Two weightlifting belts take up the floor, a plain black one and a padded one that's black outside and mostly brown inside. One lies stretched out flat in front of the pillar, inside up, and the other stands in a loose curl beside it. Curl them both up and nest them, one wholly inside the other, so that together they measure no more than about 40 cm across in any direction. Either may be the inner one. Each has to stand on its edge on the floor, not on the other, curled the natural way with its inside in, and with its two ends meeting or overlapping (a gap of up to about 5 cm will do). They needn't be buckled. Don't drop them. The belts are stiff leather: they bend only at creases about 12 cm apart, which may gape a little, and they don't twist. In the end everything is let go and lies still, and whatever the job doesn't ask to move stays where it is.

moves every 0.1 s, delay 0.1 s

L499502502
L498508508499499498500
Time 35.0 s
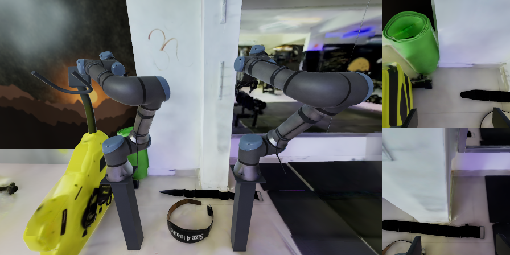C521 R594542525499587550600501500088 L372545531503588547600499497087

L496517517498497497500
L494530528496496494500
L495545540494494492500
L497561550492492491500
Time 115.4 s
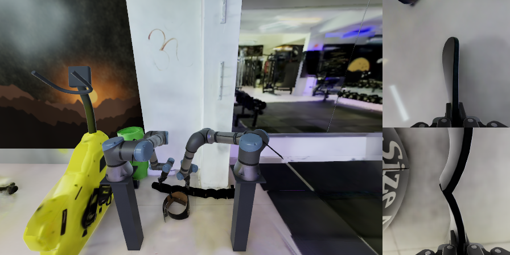C521 R484789557512599489517509598009 L403790576454588486552540575010

L501500500500500500490
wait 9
R497497499 L497498495501498500490
R496496498501500500492 L494495490501496500490
R494494497 L492493485502494500490
R493492498502500501492 L490491482502493500490
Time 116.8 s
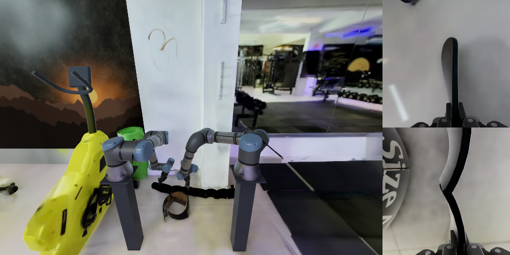C521 R484789556512599489517509598009 L403790574455588485551539577010

R491490499 L488489483502492501490
R490489499503500501492 L488489482503492501490
R491490500 L489490484502493501490
R490492500 L489492484502493500491
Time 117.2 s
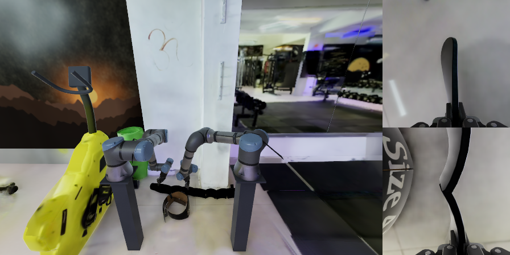C521 R483788555512599490517508598009 L400788570455588484546538580010

R489493500 L489494483501492500491
R488495500 L488496481501491500491
R488496500 L488497480500491500491
R488496500 L488498480500490500491
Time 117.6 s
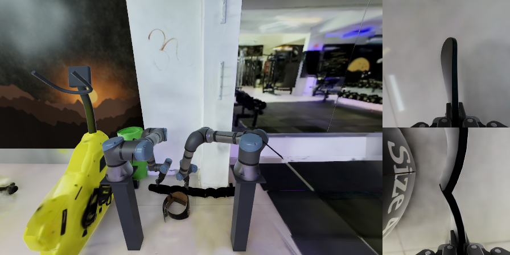C521 R482787554512599491517507598009 L398787566456588482541538583010

R487496501 L487498480500490500491
R488496501 L488498481500491500491
R488497501 L488499480500490500491
R488497500 L489499480500490500491
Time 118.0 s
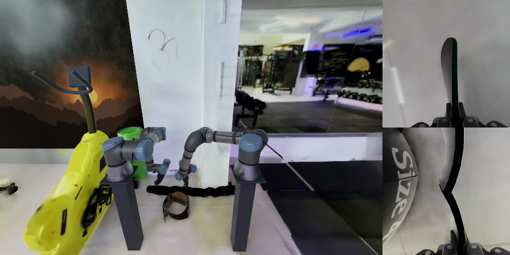C521 R480787554512599491517507598009 L395787561457588478534538586010

R488497500 L490499479500489500491
R489498499 L490498478500489500491
R489498499 L490498478500489500491
R489498499 L490498478500489500491
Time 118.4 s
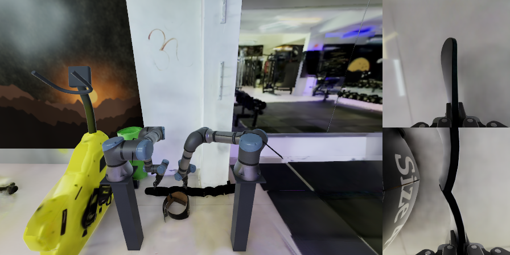C521 R478787554512599492517506598009 L393787555459588475526538589010

R489499499 L491498478500489500491
R490499499 L491498477501488500491
R490499499 L492498477501488500491
R490499499500501500492 L492498477501488500491
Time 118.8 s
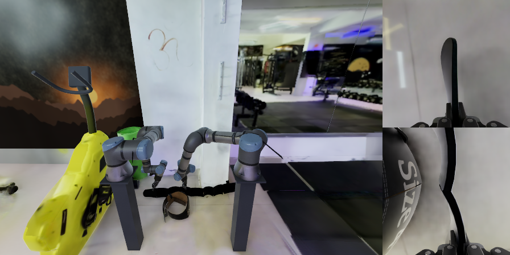C521 R476787553512599492517506598009 L391787549462588471518538591010

R490499498 L492498477500488500491
R490499498 L493499480500489500491
R490499498 L494499479500489500491
R490499499 L495499479500488500491
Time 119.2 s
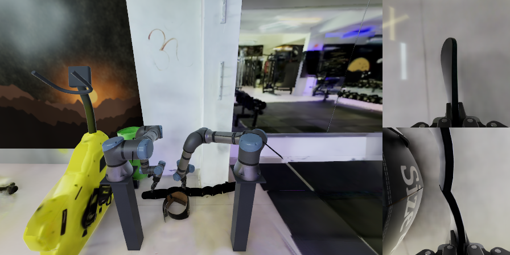C521 R474787553512599491518506598009 L389787543465588467508538592010

R490499499 L495498478500488500491
R490498499 L495498477500488500491
R490498498 L495498477500487500491
R491498499 L496498481500489500491
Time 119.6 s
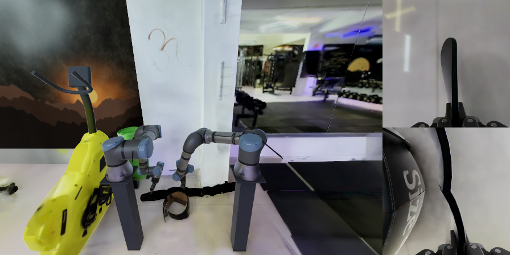C521 R473787552512599491518506598009 L389787538468588464500538593010

R491499499 L497498480500489500491
R491499499 L498498480500489500491
R491499499 L498499479500488500491
R490499498 L498499478501487500491
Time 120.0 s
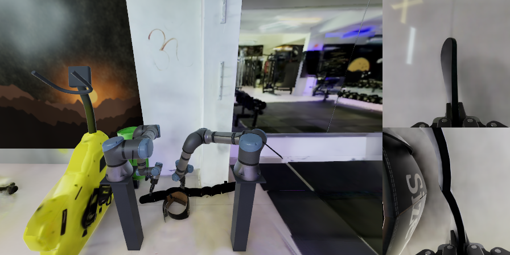C521 R472786552512599491518506598009 L388787533472588461492538592010

R490499498 L498499477501487500491
R491499498 L499498482501490500491
R491499499 L500498482500490500491
R491499499500501501492 L500498481500489500491
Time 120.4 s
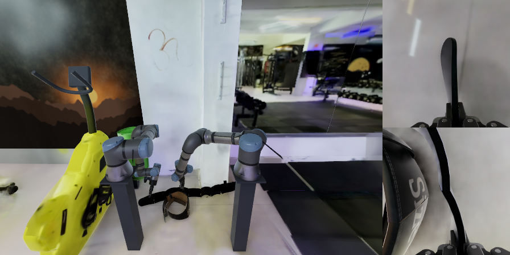C521 R470787551512599491518506598009 L388787528475588459483537591010

R491499499 L501498480500488500491
R490498498 L501498478500487500491
R490498498 L501499478500487500491
R490498498 L502499478500486500491
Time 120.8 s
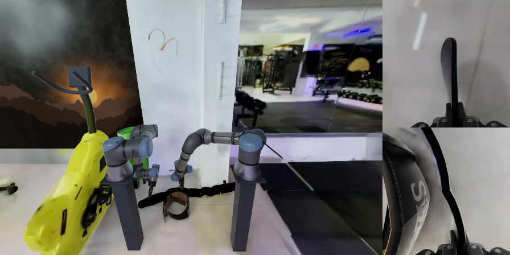C521 R469787551512599491519506598009 L388787522479588457474538589010

R490499498 L503499478500486500491
R490499498 L505499477500486500491
R490499498 L505499476500485500491
R491499498 L505499478500487500491
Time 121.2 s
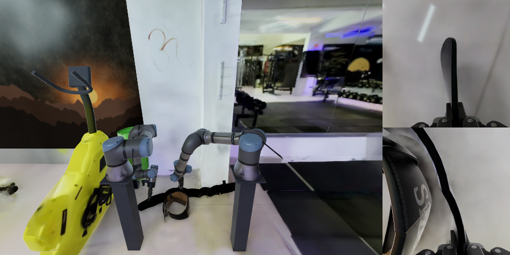C521 R467787550512599491519506598009 L389787517485588455462537585010

R491499498 L506500477500486500491
R492499499 L507500477500486500491
R491500499 L508501476500485500491
R491500498 L509501475500485500491
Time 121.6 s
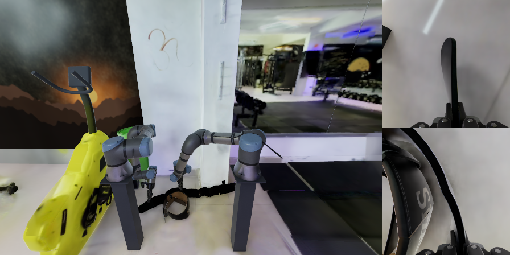C521 R466787550512599491519506598009 L391787512490588454454537581010

R492500498 L508501479500487500491
R492500499 L510501480500486500491
R493501499 L511502481500484499491
R493501499 L513502480500482499491
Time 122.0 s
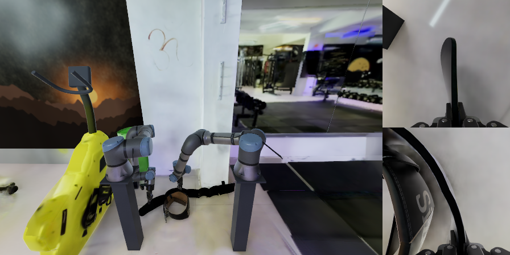C521 R465787550512599491519506598009 L393787507496588453444537574010

R494501499 L511502484500484499491
R495501499 L513502484500482500490
R496501499 L514502484499479500490
R496501499 L513502486499481500490
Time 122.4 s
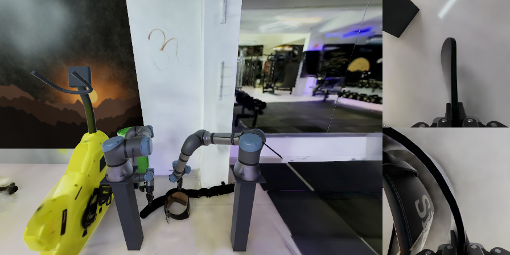C521 R464787550512599491519506598009 L396788504502588453435537566010

R496501500 L515503486499478500490
R497502500 L516503485500476500490
R498501500 L513502488500479500490
R499502500 L514502488500478500490
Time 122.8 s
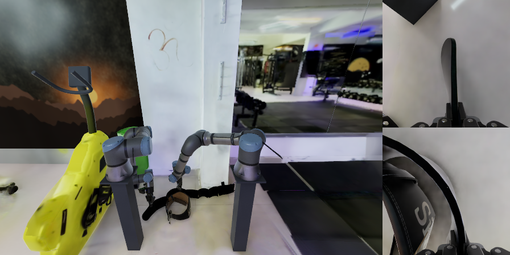C521 R463788550511599491519506598009 L400788500511588454422537551010

L514502488500478500490
R501502500 L513502489500479499490
L513501490500479499490
L513501491500479499490
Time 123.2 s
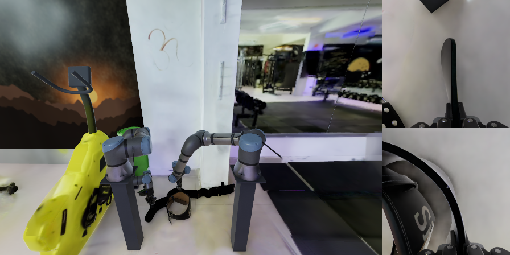C521 R463788550511599491519506598009 L403789498519588457415537537010

L513500492500479500490
L511500494499483500490
L510499494499484500490
L509499495499485500490
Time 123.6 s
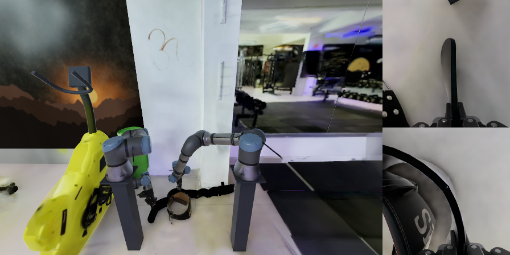C521 R463788550511599491519506598009 L405789497525588460410537525010

L509499494500485500490
L509500495500485500490
L508500495500487500490
L507500496500487500490
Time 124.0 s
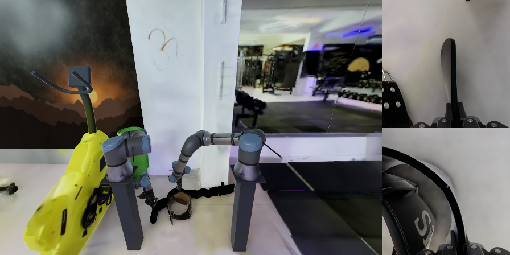C521 R463788550511599491519506598009 L407789496530588463408537514010

L507499497500487500490
L506499497500486499490
L506499497500486499490
L505499498500487499490
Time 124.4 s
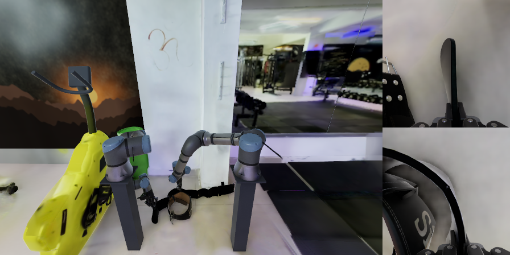C521 R463788549511599491519506598009 L409789495534588467407537503010

L505499498500488500490
L505500498500488500490
L505500498500487500490
L505500498500487500490
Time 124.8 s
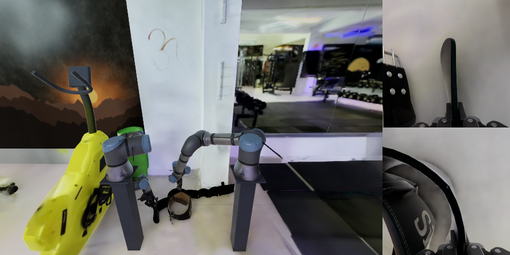C521 R464788549511599491519506598009 L410789495537588471407537494010

L505499498500486500490
L503499498499490500490
L503499499499490500490
L503499499500489500490
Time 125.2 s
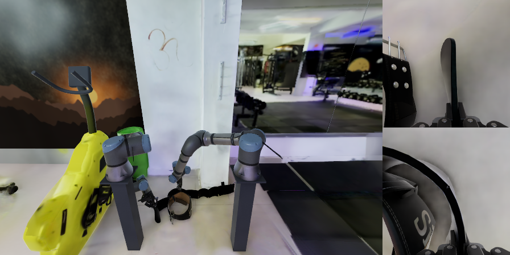C521 R464789549511599491519506598009 L411789495540588475408537485010

L504500499500488500490
L504500498500487500490
L504500499500487500491
L503499499500490500491
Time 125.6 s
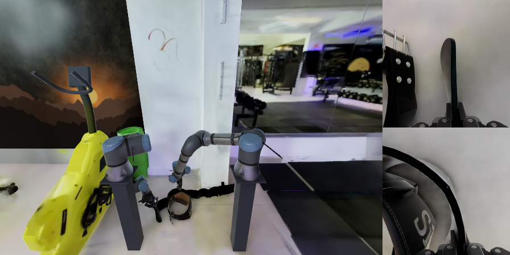C521 R464789549511599491519506598009 L412789495542588479410537475010

L502499499500493500491
L502499499500496499491
hold
hold
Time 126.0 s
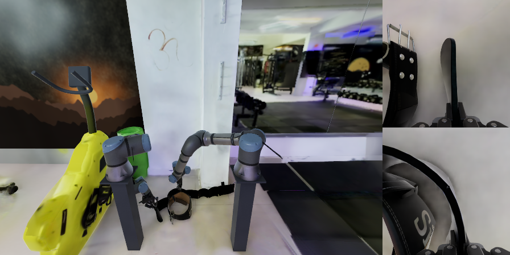C521 R464788549511599491519506598009 L413789495543588481412537471010

hold
hold
hold
hold
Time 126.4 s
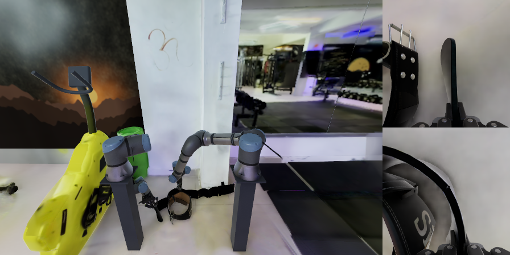C521 R464788549511599491519506598009 L413789494544588481412538471010

hold
L495500499499507501490
L491500498499513501490
L489500498499516501490
L486501500500519501490
L486501501501520500490
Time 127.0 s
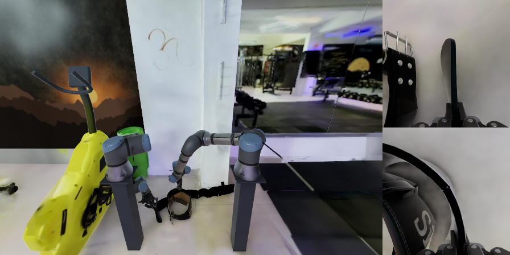C521 R464788549511599491519506598009 L411789493541588475409537481010

L486501501501521500490
L489500502501516500490
L489500503500516501490
L489500504500515501490
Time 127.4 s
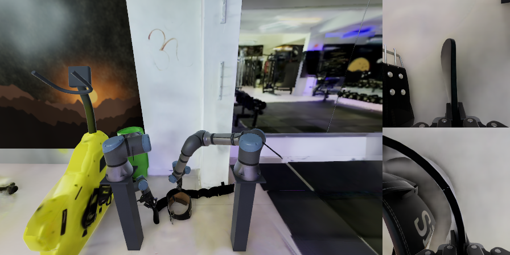C521 R464788550511599491519506598009 L409789493538588470408538494010

L489500504500515501490
L489500504500515501490
L491500503501512501490
L492500504501512500490
